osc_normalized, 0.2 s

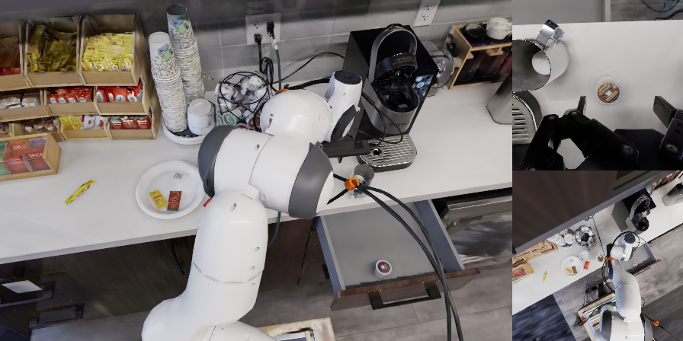R 545 -355 110, -1 3 -100, -1 100 3, 84. Camera -147 -64 1078, 58 -6 -81, -12 -99 -1

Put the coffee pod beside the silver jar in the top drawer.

[-0.001, 0.000, 0.003, -0.005, -0.001, -0.001, -0.99]
